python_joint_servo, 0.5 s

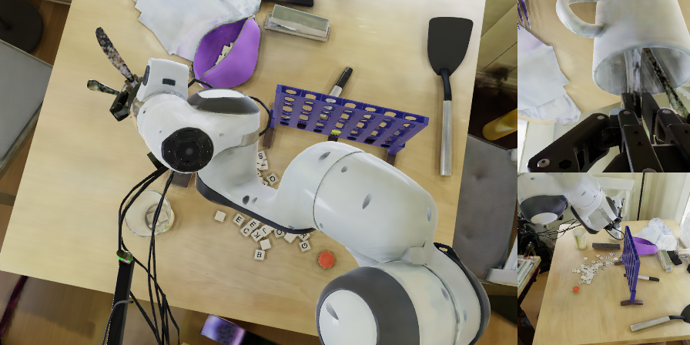R joints 1 62 47 -95 -106 168 58, 510 580 121, 34 60 -73, -87 50 0, 15. Camera 297 236 1051, 16 6 -99, 39 -92 1
arm.servo_j([0.016, 1.077, 0.818, -1.663, -1.851, 2.937, 1.012])
arm.gripper.move(0.015)

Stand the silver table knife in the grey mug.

arm.servo_j([0.011, 1.080, 0.819, -1.661, -1.867, 2.946, 1.026])
arm.gripper.move(0.025)
